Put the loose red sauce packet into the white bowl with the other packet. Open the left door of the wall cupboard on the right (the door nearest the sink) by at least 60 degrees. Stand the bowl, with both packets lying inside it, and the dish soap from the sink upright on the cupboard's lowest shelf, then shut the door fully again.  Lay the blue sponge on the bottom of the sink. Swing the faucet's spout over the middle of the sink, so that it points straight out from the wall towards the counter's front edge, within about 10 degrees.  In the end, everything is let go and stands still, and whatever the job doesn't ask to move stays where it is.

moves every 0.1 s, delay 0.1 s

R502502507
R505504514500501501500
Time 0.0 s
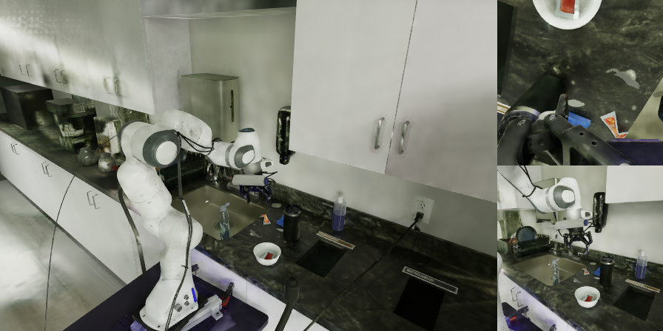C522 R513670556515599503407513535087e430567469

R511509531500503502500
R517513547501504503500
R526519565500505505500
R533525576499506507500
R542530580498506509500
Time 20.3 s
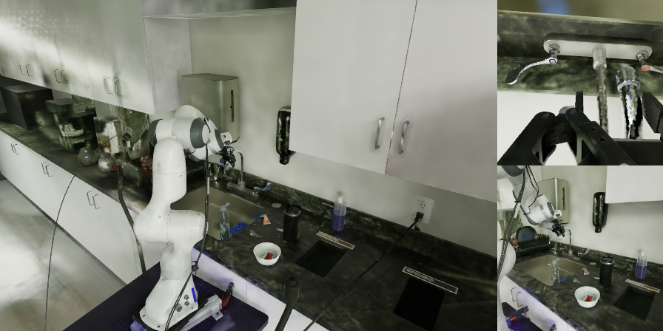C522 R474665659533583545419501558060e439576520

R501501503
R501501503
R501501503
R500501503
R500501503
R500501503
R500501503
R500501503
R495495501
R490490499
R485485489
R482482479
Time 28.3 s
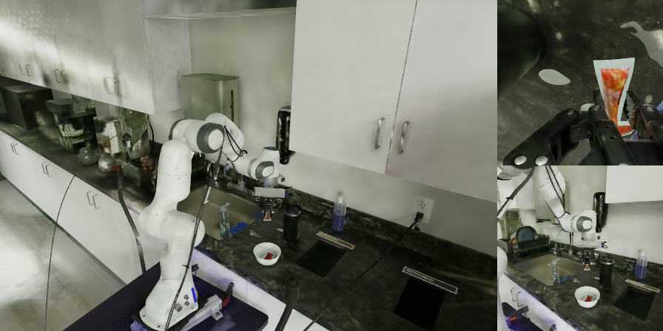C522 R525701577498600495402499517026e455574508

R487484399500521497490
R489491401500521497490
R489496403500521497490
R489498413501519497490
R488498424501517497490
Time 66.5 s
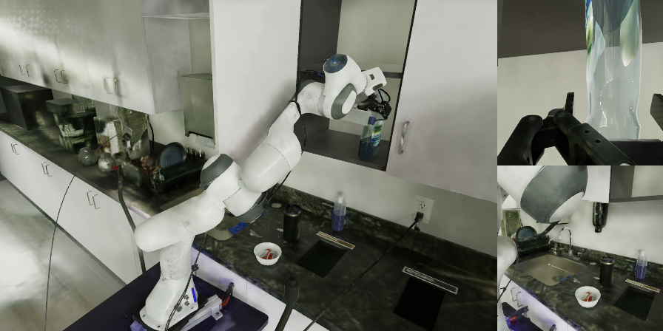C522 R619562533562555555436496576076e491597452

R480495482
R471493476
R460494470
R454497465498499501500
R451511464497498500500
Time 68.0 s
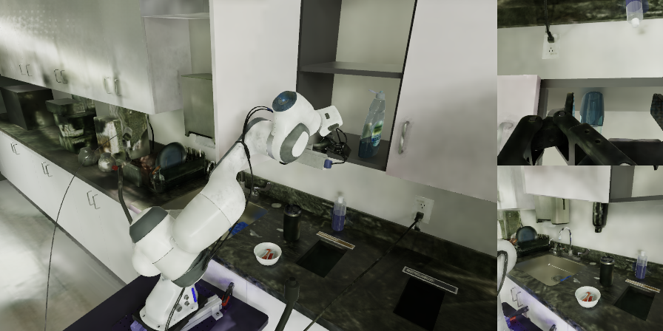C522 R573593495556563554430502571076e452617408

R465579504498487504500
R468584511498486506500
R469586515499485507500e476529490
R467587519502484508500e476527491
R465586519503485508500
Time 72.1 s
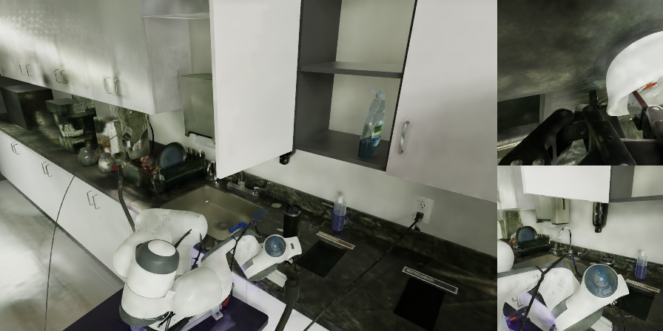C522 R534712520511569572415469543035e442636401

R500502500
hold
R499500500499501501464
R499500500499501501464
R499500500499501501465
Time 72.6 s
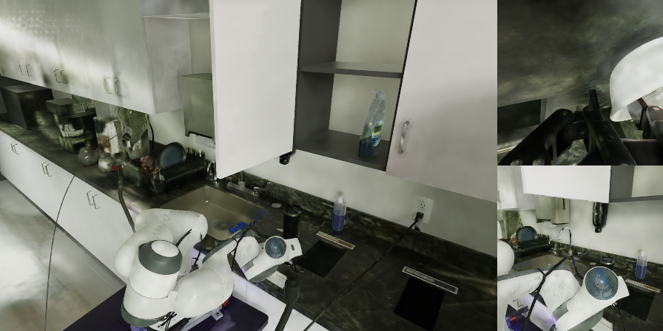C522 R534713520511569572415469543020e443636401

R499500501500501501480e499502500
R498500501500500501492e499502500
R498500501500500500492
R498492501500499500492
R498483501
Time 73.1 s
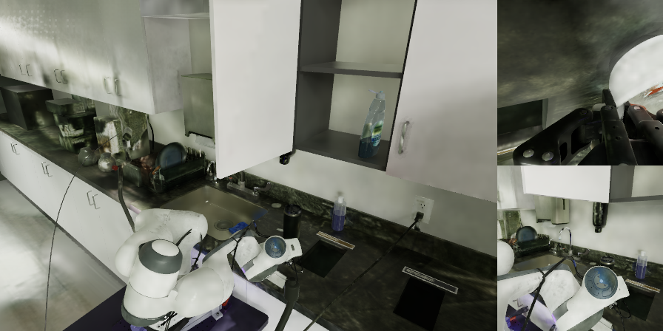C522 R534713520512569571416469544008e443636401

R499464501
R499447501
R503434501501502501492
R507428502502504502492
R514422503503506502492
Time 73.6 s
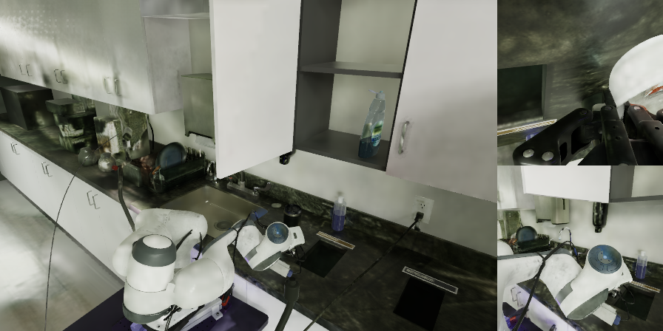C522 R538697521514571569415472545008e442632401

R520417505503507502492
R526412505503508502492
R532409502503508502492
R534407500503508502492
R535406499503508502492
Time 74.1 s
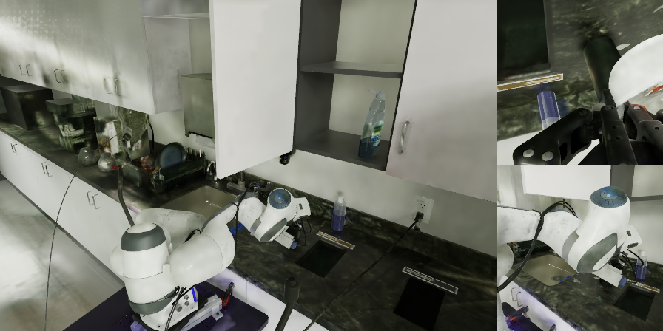C522 R546667523521571568421472554008e442624403

R532404498502509503492
R530402497502509503492
R527401496502509503492
R526400495502510503492
R526400496502510503492
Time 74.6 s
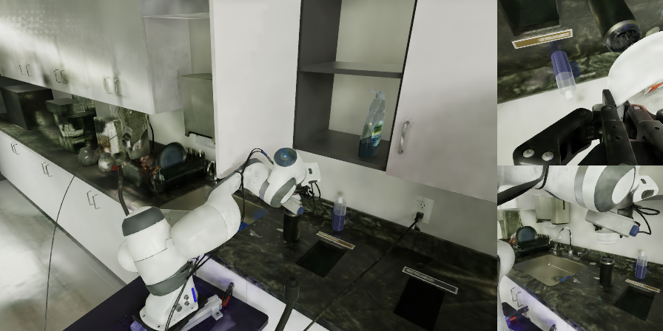C522 R556633524529571564428472564008e447613409

R526400496502511503492
R525403497502511503492
R525407498502511503492
R523415497502510504492
R521422496503509504492
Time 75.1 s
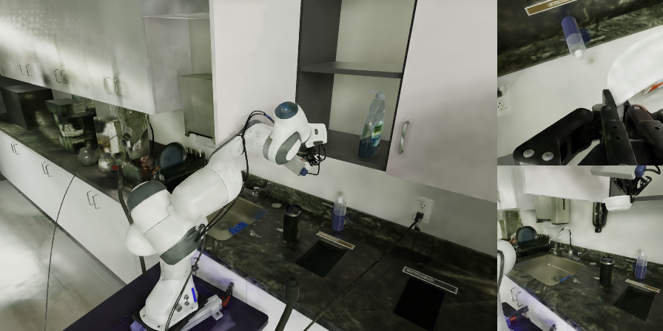C522 R563601526538572558438473574008e451599418

R517437494503507503492
R513449492503505503492
R508466490504503503492
R504477488505501503492
R501484487505499503492
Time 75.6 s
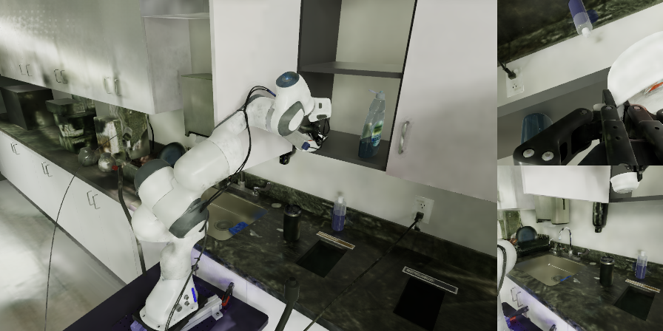C522 R568587528543573553445474579008e453590426

R500487486506499503492
R499487486506498503492
R499487487506498503492
R500489487505498502492
R500493490503498501492
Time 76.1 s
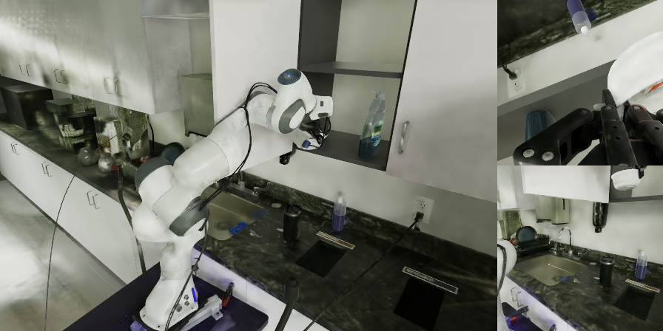C522 R568585526541573555447470579008e453590427

R498497494502497500492
R497500498501497499492
R497502501
R497502502
R497503504
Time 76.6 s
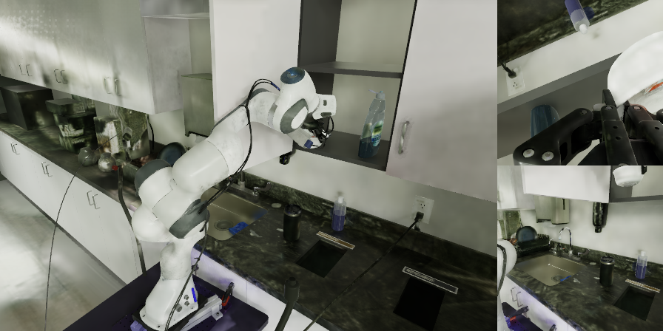C522 R569583524540572557445469578008e453591426

R497503504
R498502503
R499500502
R500498501
R500498501
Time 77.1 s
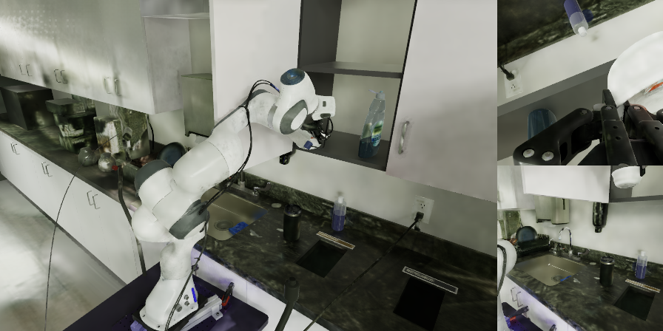C522 R568585524539572557444470577008e453591426

R501498501
hold
hold
hold
hold
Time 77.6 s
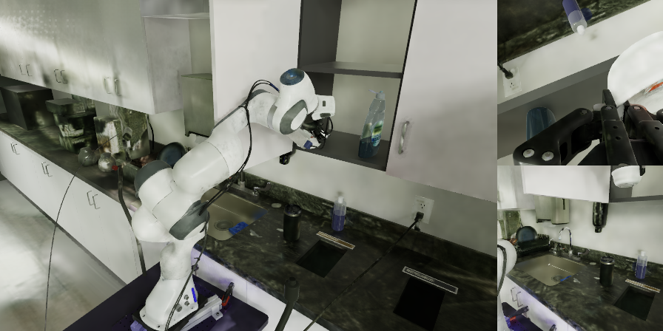C522 R568584525540571558444469577008e454591426

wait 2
R508500504500501501492
R514501510500502501492
R526502520501503501492
R537501527500505502492
R546501530499506502492
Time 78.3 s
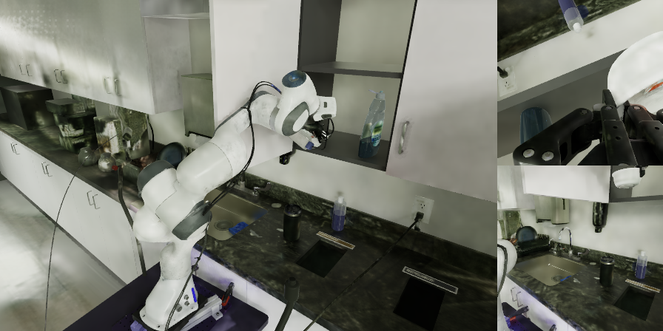C522 R571585529539570560443467575008e458591428

R550500530498507502492
R550498527497507501492
R548497523496507500492
R546496519496507499492
R545495517496506499492
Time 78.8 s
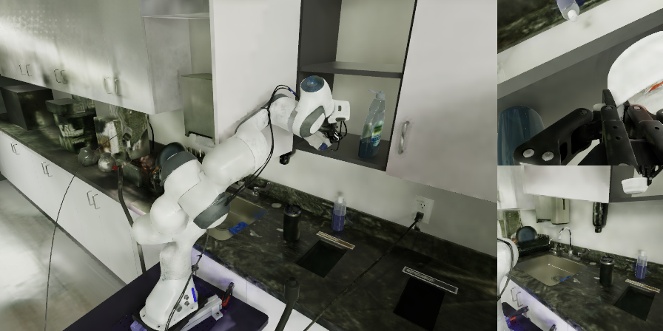C522 R586590542538570560445464576008e470589437

R541494513497505499492
R537493510497505498492
R528492505497504498492
R521492500497504497492
R515495495496504497492
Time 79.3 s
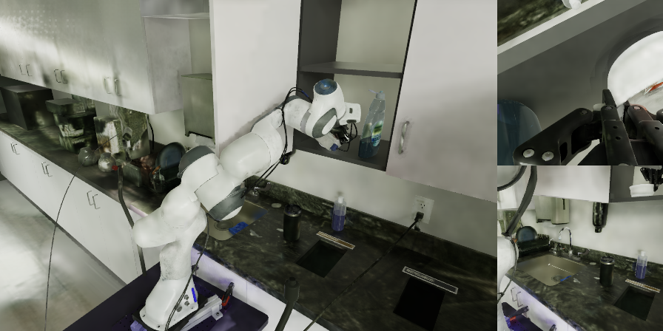C522 R596593549538570560447463576008e478589445

R511498491496503497492
R509498490495503498492
R507498489495503498492
R507499490495503498492
R507498490495503498492
R506498490495503498492
R506499490495503498492
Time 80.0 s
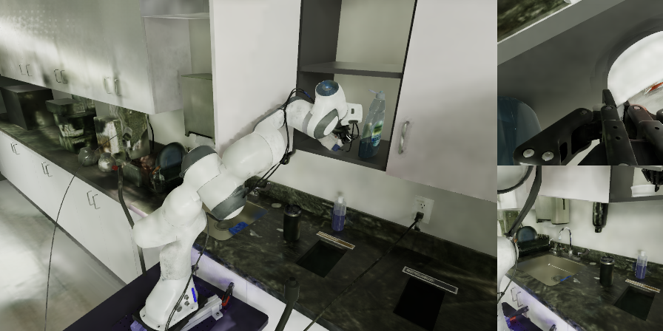C522 R597593549539569561447463576008e479588446

R505499490495503498492
R504499491495502499492
R502499493496501499492
R499499495
R498499497
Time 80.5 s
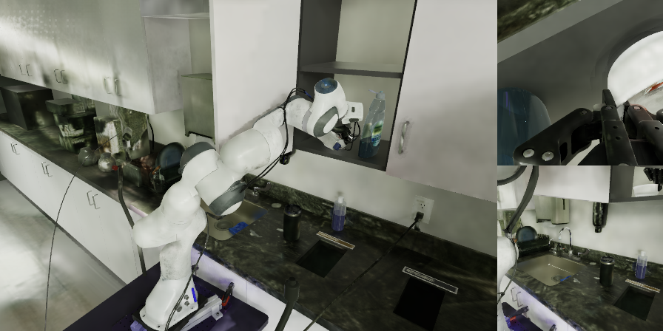C522 R599593547542571556449468580008e477586448

R497500499
R497500500
R497500501
R498500502
R498500502
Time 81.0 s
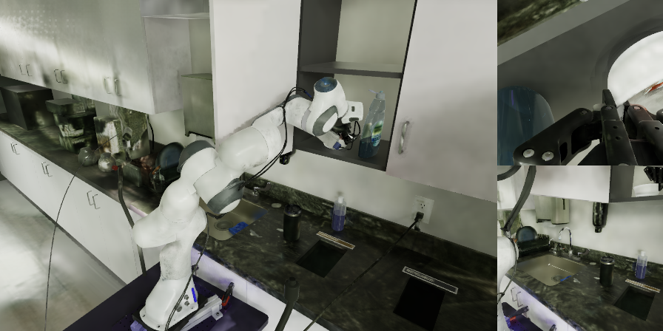C522 R599593546542572555449468580008e476586449

R498500502
R498500502
R498500502
R498500502
R498500502
R499500502
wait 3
R500499502501500500522
R500499502501500500522
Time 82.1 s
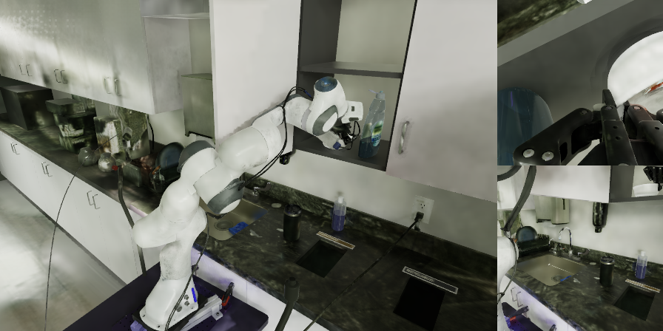C522 R599593546541572556449468580008e477586449

R500499502501500500522
R500499502501500500513
R499494499
R498488497
R497482494
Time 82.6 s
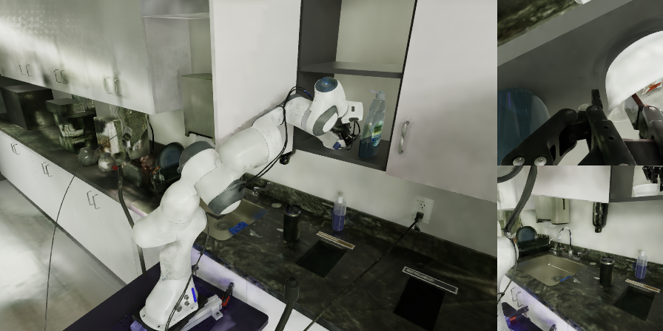C522 R598592547541572557448467579030e477586448

R496478491
R493470484
R490464480
R482462469499503498500
R475462460499503497500
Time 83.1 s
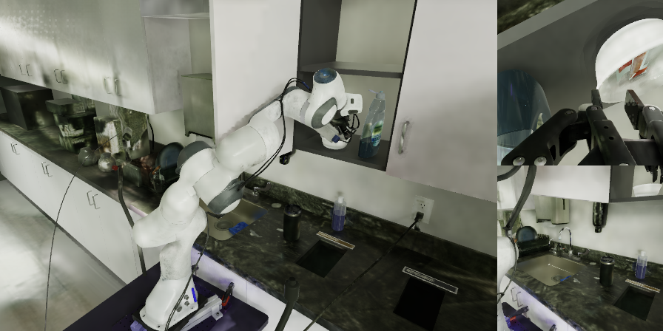C522 R595582543541571557448467579030e473585446

R463466446499505496500
R454472437498505495500
R447478431498506495500
R444482430498506494500
R444485431498506494500
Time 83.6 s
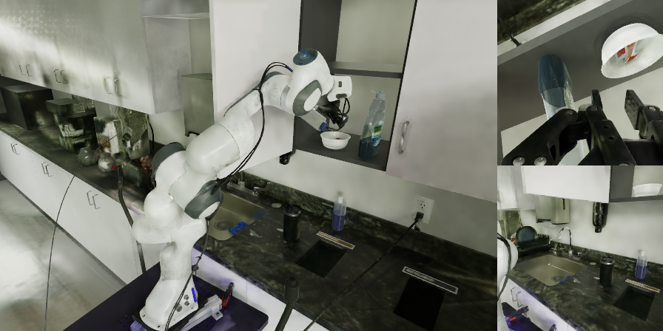C522 R579566519549568554450471582030e457585435

R446488432498505494500
R448490433497505494500
R449491434497505494500
R450491436497506494500
R450491438496506494500
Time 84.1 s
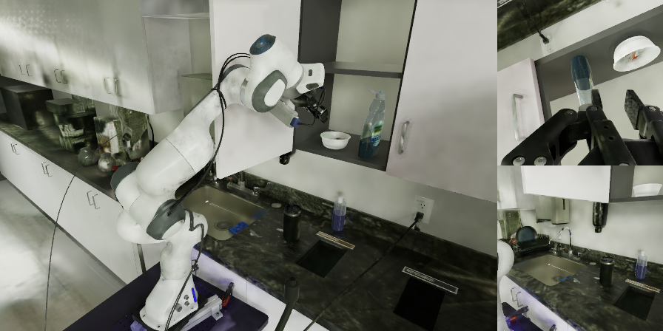C522 R557554491559563551453476585030e436592422

R449492441496506494500
R448492443495507494500
R449493448495507494500
R449493452495507495500
R450494460495508495500
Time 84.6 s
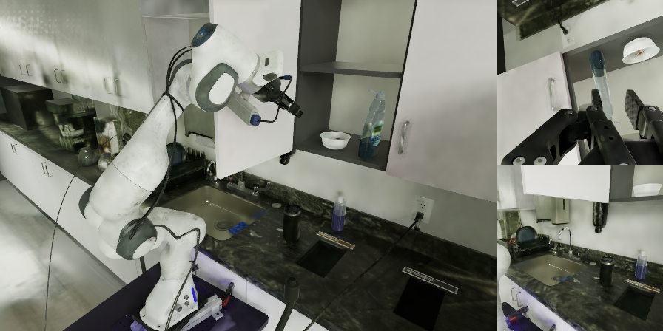C522 R532544467568557546456482588030e419602416

R451495465495508496500
R452496473495508496500
R453497478495507497500
R455498486496507498500
R456499493496507498500
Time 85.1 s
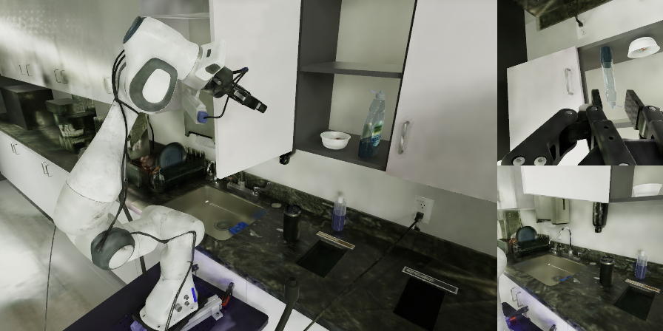C522 R507537453576552539461488591030e405610416

R456500502497507499500
R456501509497507499500
R457504519498506500500
R457506526500506501500
R458510537501506502540
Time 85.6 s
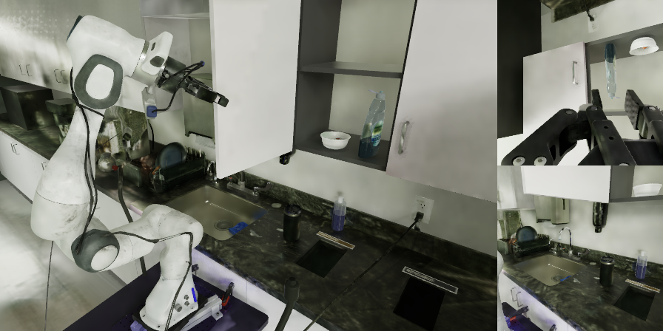C522 R483533452582547532466495594030e394615419

R458512544501506502540
R462514550501507503540
R466516553501507503540
R476517555501507503533
R484518556502507503521
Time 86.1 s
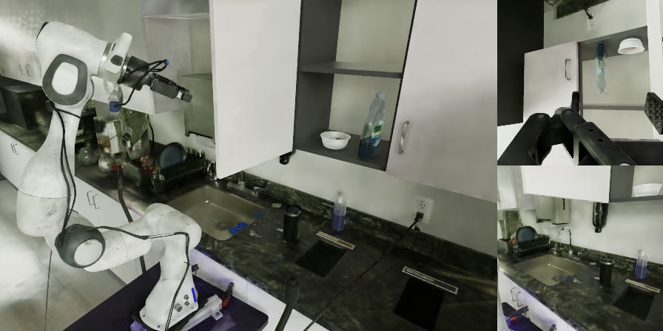C522 R460533467586544526472498596079e384618425

R496519557502506504508
R506520558502506504500
R519520559502506504500
R528519560502506503500e496488511
R541519562502506503500e499483511
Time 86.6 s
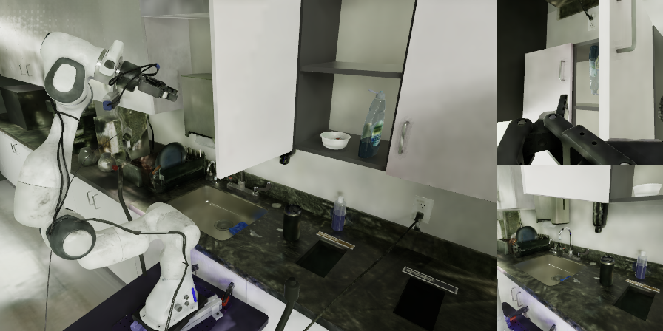C522 R453538485589542518479501598087e377619431

R550519564502505503500
R563518565502505504500
R571518564502506504500
R575518558502506505500
R575517552501506505500
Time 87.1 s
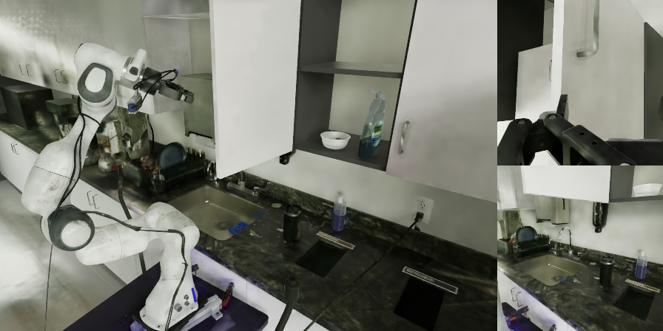C522 R465544507590542515483502598087e376615435

R566514540501506504500
R556510529502505503500
R542506518502505503500
R533504509503504502500
R527503505503504502500
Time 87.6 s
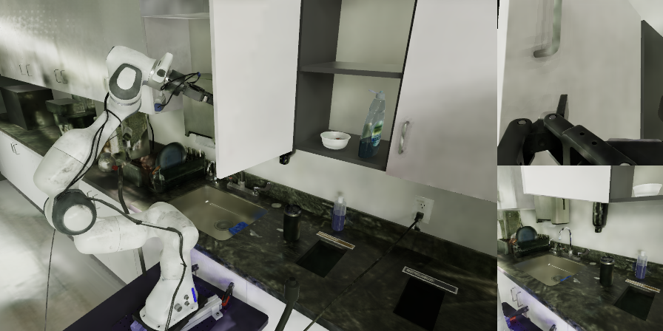C522 R476547517589543512485503599087e377608439

R526503503503504502500
R526503503502504502500
R526504503502503502500
R524503504502503503500
R519503503501502502500
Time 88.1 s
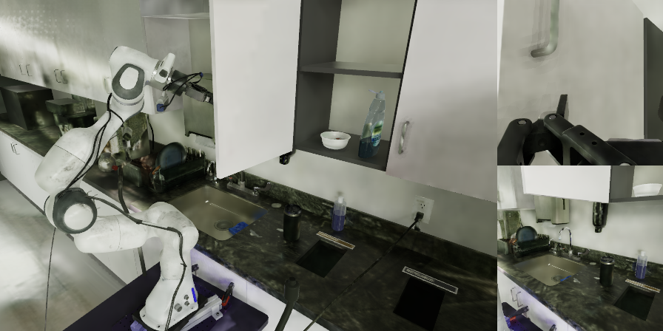C522 R480547517589543511487501599087e378607440

R511501502
R503499501
R498498499
R495497497
R495497497
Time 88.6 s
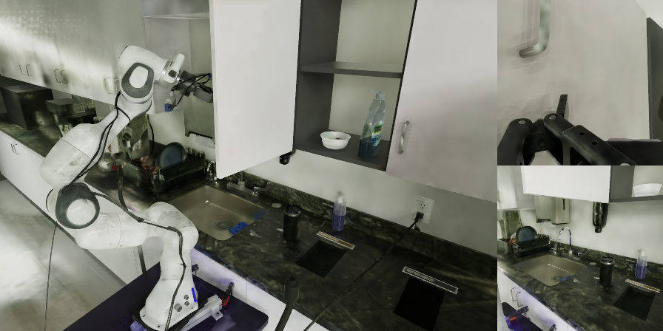C522 R484548518589545510489501599087e379604441

R495498497
R496499498
R497501498
R497502498
R497502498
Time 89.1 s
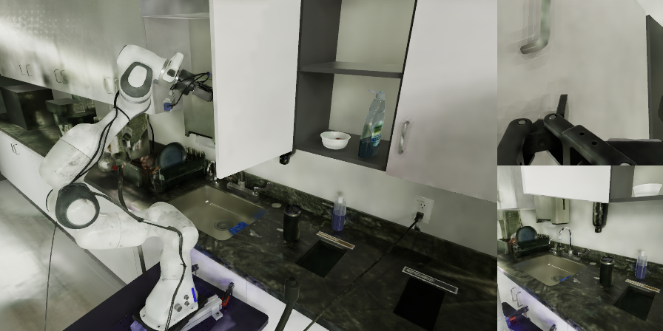C522 R483547518589544510488500599087e379604441

R498502498
R499503498
R500503499
R500503499
R500503500
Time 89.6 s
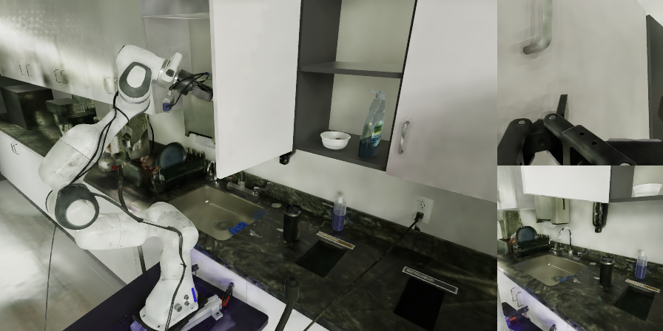C522 R482547518589544510489500599087e379605441

R500502500
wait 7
R504500496
R509500492
R514500487
R518499483
